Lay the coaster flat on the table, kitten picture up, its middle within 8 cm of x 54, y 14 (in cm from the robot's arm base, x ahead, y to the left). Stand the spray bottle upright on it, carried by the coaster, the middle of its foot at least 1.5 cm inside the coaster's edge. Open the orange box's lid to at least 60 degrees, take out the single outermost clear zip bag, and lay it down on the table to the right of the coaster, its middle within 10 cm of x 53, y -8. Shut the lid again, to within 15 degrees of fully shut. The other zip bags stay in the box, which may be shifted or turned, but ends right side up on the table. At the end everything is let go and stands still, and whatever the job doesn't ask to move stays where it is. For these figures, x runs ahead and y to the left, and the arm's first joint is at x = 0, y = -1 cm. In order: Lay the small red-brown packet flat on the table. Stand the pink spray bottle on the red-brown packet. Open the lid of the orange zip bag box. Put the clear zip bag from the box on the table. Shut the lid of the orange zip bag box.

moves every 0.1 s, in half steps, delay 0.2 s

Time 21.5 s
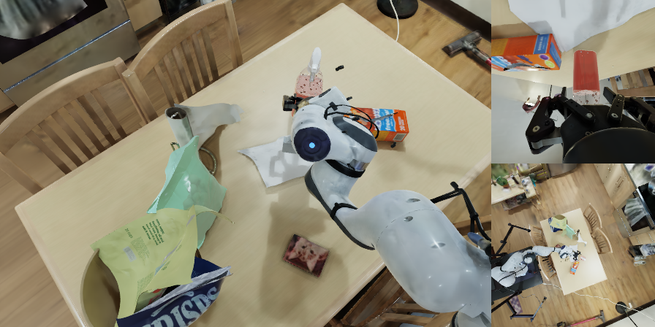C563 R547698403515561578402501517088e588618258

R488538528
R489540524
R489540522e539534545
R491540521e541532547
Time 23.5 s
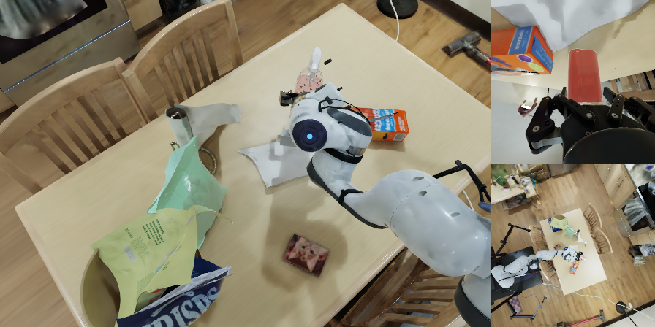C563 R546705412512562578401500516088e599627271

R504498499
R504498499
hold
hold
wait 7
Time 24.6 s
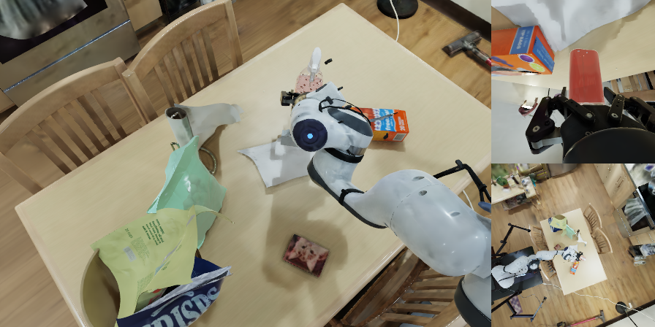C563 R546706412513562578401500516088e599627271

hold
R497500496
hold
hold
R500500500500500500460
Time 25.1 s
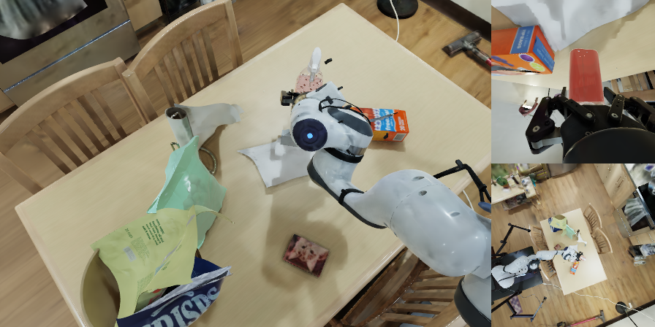C563 R546705412513562578401500517088e599627271

R500500502500500500460
R500500502500500500460
R500500502500500500460
R502502502500500500460
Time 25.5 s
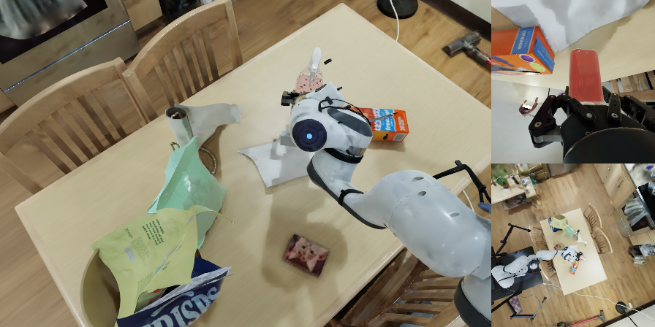C563 R546705412513562578401500517072e599626271

R502502502500500500460
R502502502500500500460
hold
hold
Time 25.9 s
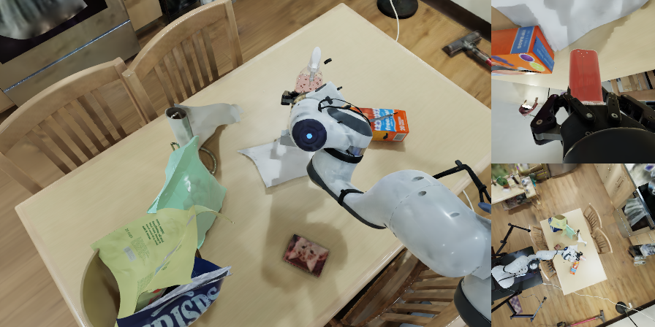C563 R546705412513562578401500517068e598626271

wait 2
R499464492
R500426484500498500490
R496402456500482500490
R487382433498468500490
R488396411498458500490
R496422396496452499490
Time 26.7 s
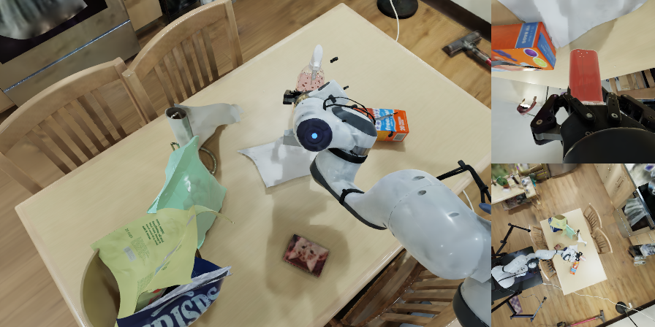C563 R546701411509561579401500512068e595621268

R503450389495448497490
R505464390496446499490
R504462396496446499490
R501454405498446500490
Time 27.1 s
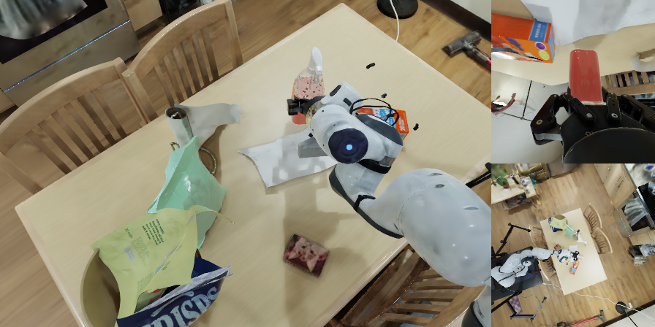C563 R544694398490562578401501487068e589605260

R496446412498444502490
R495440420501444504490
R496438426501444506490
R494436430501446506490
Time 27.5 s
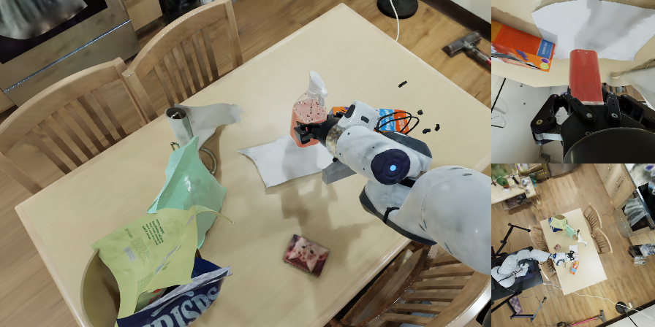C563 R544697382471564571409502460068e591595261

R492434430503446506490
R488426431505444507490e704392629
R487410433510440511490e708410616
R491402437512438511490e695430596
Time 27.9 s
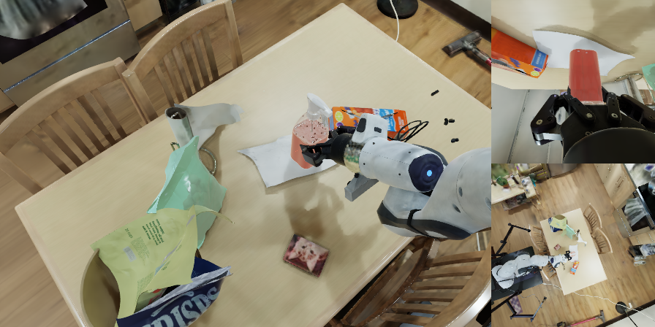C563 R544701369455568557422500438068e603586271

R497406436514436510490e676448574
R508418438511440509490
R513438438509446507490
R511454432507450505490
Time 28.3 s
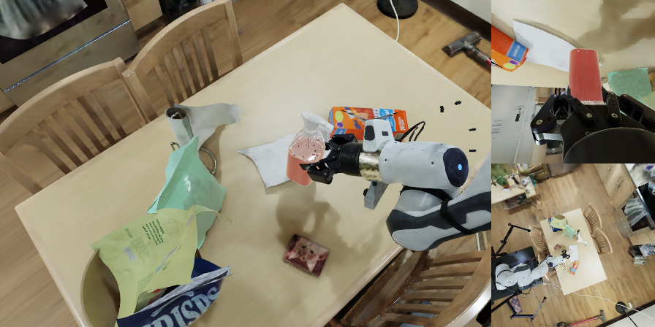C563 R540696354436567539446498416068e627579285

R506458459507468505490
R503464461505476505490e583502517
R496468456503476508490e581510517
R494468442503472508490
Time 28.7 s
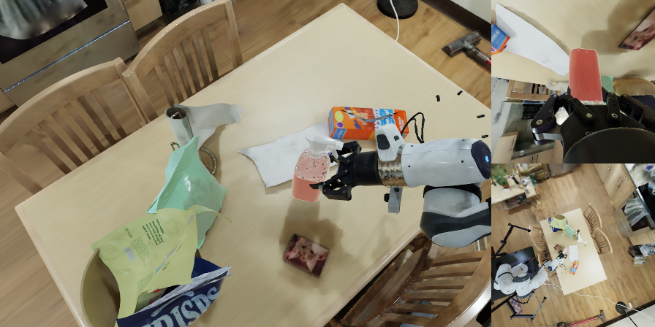C563 R542693341428566522470499404068e643578291

R500470439503476510490
R504472443501482510490e553502505
R501474437501486510490e538496501
R498470456503490510490
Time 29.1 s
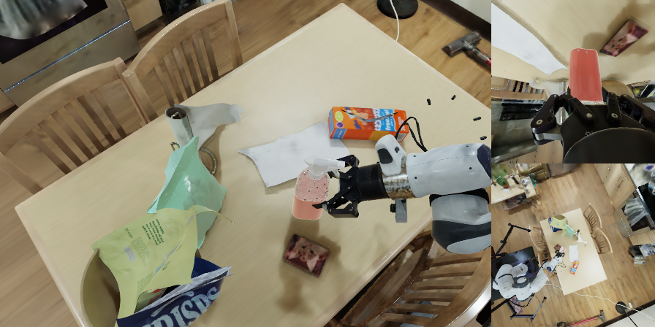C563 R541693328425566510486499401068e651580292

R500470456503492510490
R500470454503494510490
R500468445501494510490e515482494
R499466462503496510490e519484493
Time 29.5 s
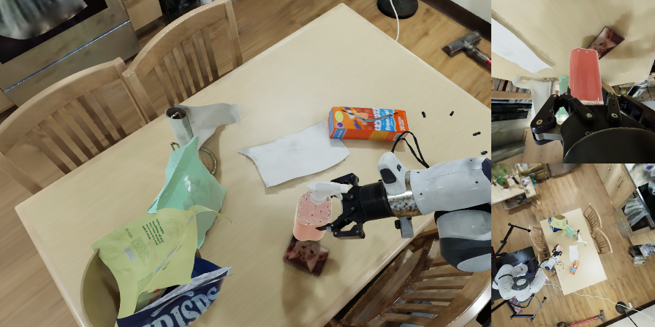C563 R541694315424565502496499400068e654580293

R499476466503496510490
R502488473503498510490
R503498479503500510490
R499498490501502510490e511516507
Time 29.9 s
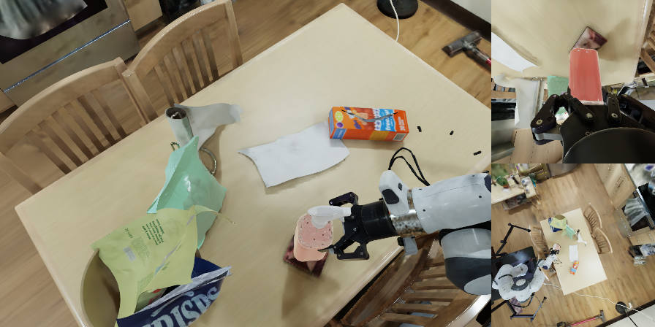C563 R541695303424564496504499400068e654580293

R497504506503506510490e514526510
R493506521503508510490
R492502529501508510490
R493498533501510510490
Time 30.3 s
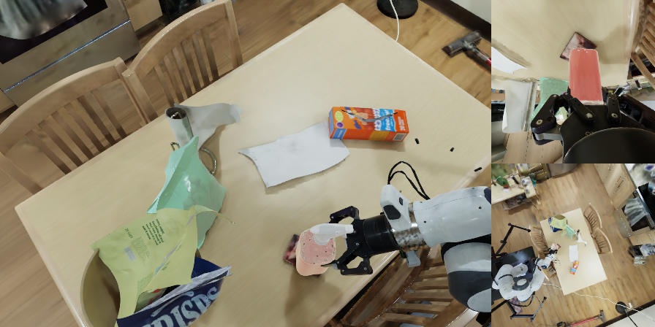C563 R542698296424565493508499400068e654582294

R493496539501510510490
R492496542503510510490e526530511
R492496544503510510490e528532510
R492498542503510510490
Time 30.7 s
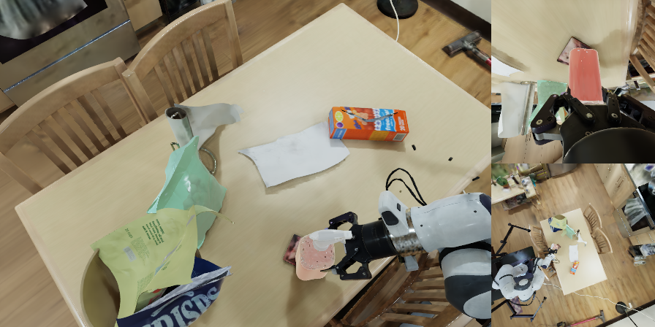C563 R542702295424564492509498400068e655585295

R493494537501510508490
R495494537501510506490
R495494537501510506490e517516506
R495494537501510506490e517514504
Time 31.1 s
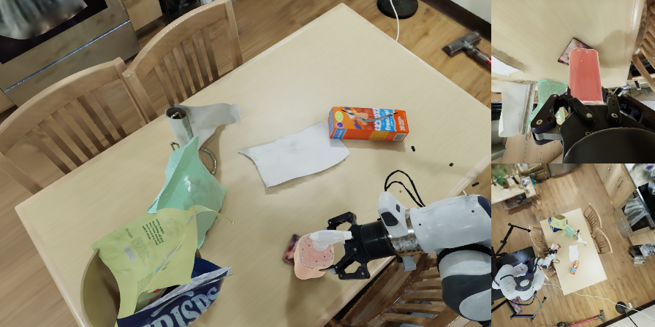C563 R541703295423563493509499400068e657588296

R495494537501510504490
R498494533501508504490
R498494527501506504490
R498494516
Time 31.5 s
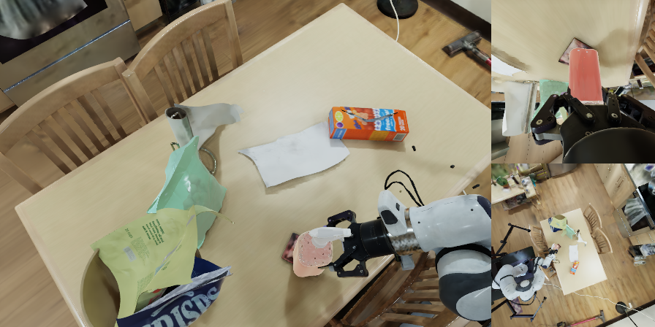C563 R541703297422562494506499400068e658590296

R497494506
R496494499
R495492495
R495494495
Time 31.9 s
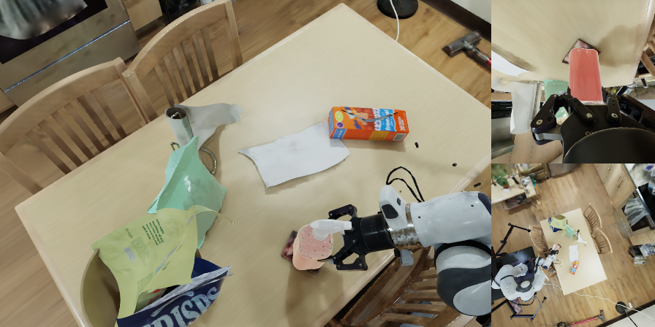C563 R541703301421561497504499400068e659591297

R497494496
R502498498
hold
hold
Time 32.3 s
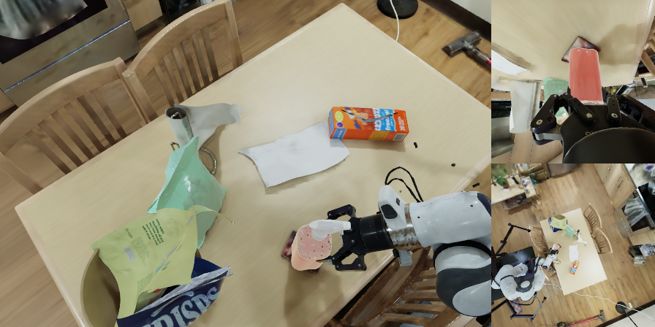C563 R540702300421561496504499400068e659591297

R502500498502500498521
R502500498502500498521
R502500498502500498521
R504502497500500498514
R510512497499498494505
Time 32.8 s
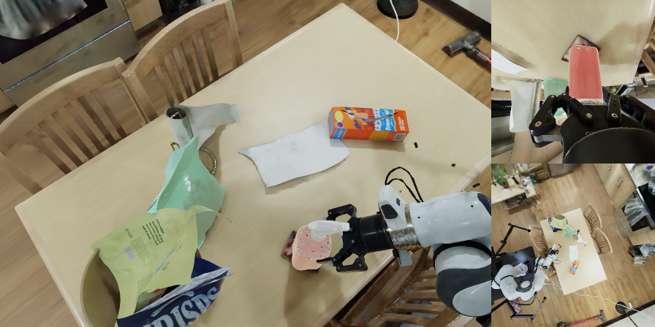C563 R540701300420560497504500400078e659591297

R512518498499498494500
R512518498499500494500
R512518498499500494500
R510514499
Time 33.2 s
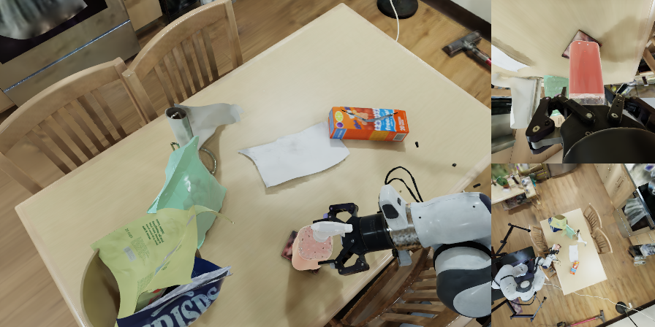C563 R539700300419559497504500400088e659590296

R504508499
R502504500
hold
R526486500499500496500
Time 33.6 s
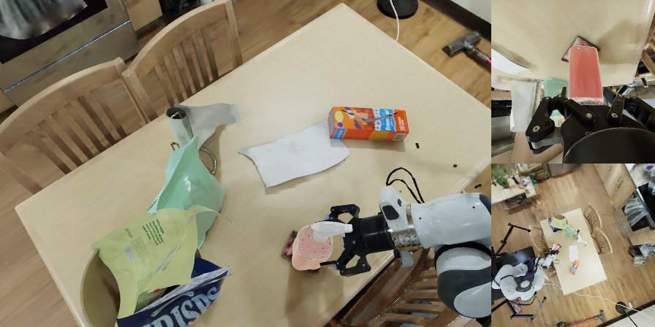C563 R541702300421561497504500400088e659590296

R551472501499500494500
R555468502499500494500
R575454504499500492500
R585444500499500492500
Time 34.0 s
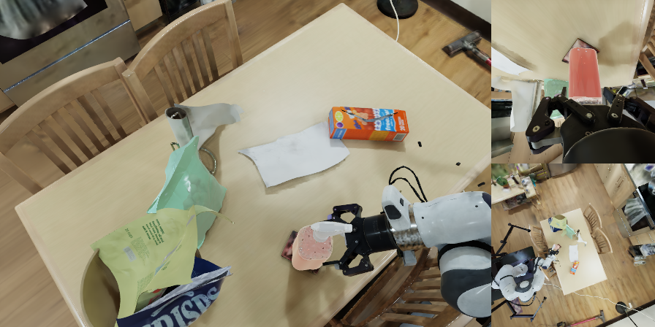C563 R543701300422563497504501400088e660587295

R591436501497500492500e621442459
R596436505499500492500e634446449
R577444505
R560460528503500492500
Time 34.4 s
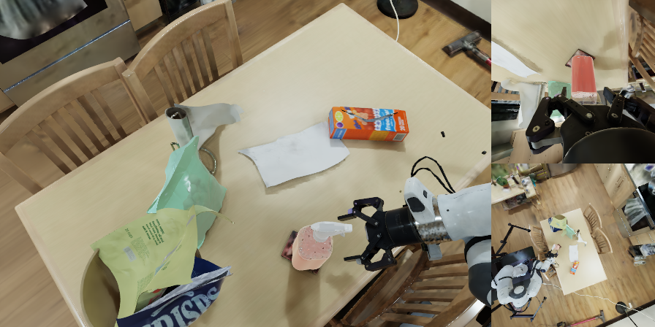C563 R555696302426567498504500400088e670579291

R545474550504500487500
R532480568506500485500
R522484588508502485500
R518488602510504482500
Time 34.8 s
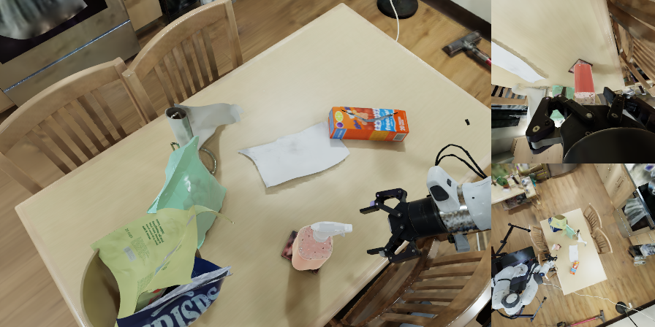C563 R566693306431573498502499400088e682574286

R515492611508506483500
R506490586507506489500e508504499
R504490586505506489500
R507494590506506487500
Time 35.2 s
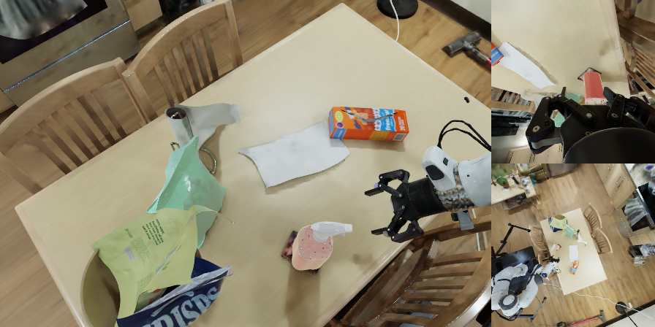C563 R571694317440580501502502400088e684571284

R510498604508506485500
R504496586507506489500
R502498589507506489500
R505500592506506485500
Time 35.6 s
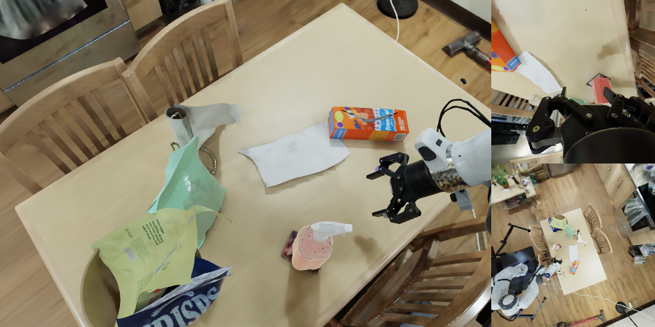C563 R574695328448585503500504400088e683571284

R508504604506506483500
R506504586504506487500
R506506588504508487500e468510515
R511512593504508485500e462514517
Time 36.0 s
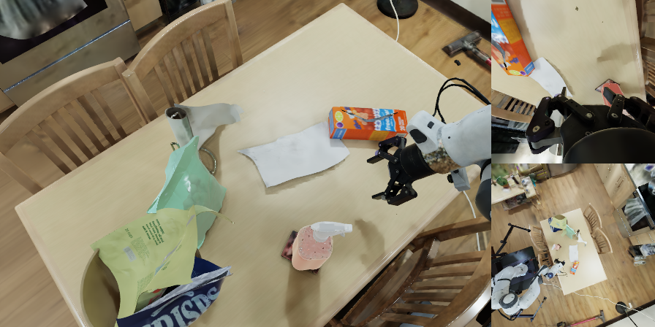C563 R576696339456589506499507400088e680571285

R517516605506508483500
R512512585506504487500
R514512587506504485500
R519518590506504483500
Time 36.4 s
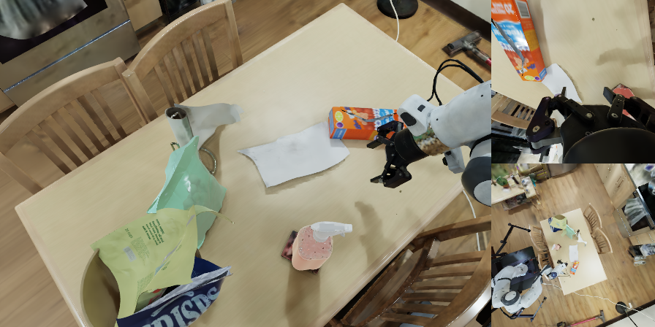C563 R578697350463593509497509400088e675571287

R523522604505506481500
R516520583504506485500
R514524583502506486500
R516532587502506486500
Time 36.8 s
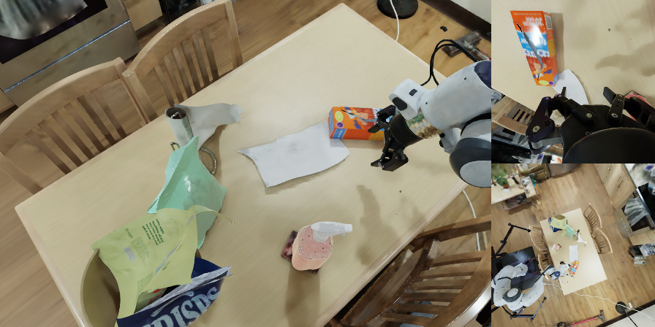C563 R581697362473595513496513401088e670572288

R519538594502506484500
R515540579500506488500
R512542571499506490500
R511544563499504492500
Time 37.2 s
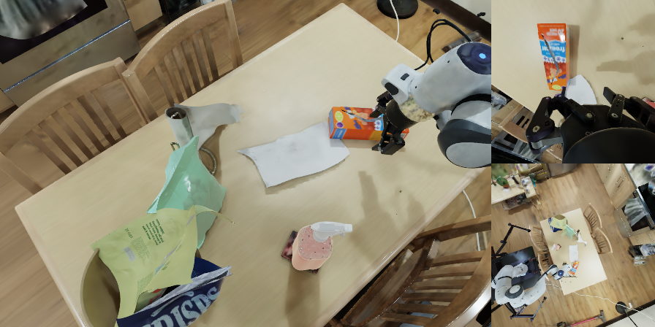C563 R584696373483597517495516401088e664574290

R512546559499504492500
R513546553499502494500
R515546546499502494500
R514546540
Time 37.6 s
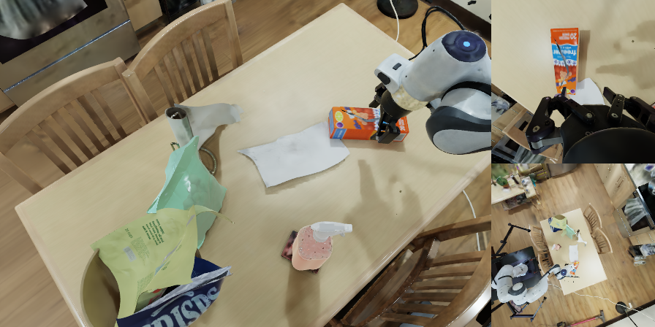C563 R585697381489598518494518402088e660577291

R515544536497500496500
R515544532497500496500
R517546532497500496500
R516546530497502496500
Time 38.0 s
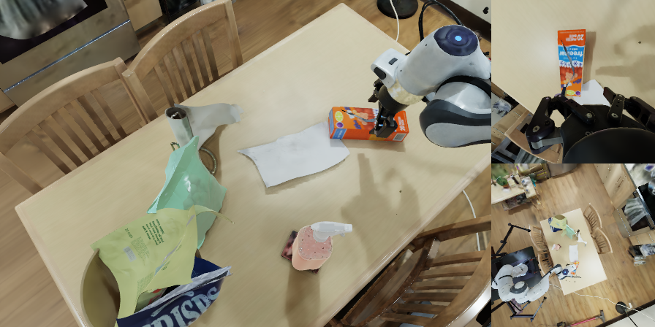C563 R585697385492598519494519402088e658579293

R515546524
R515546518
R514544512
R514544510
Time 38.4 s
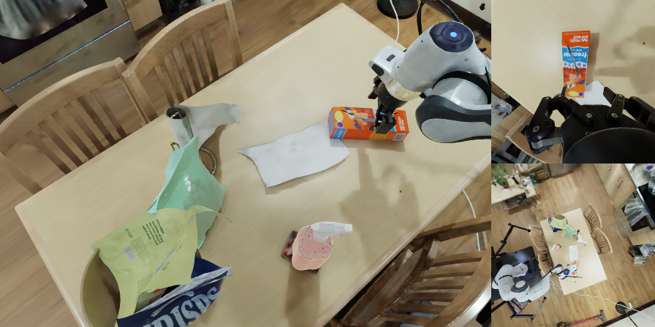C563 R585698388493598520493519402088e657581293

R511540509
R507532505
R502518502
R500506502
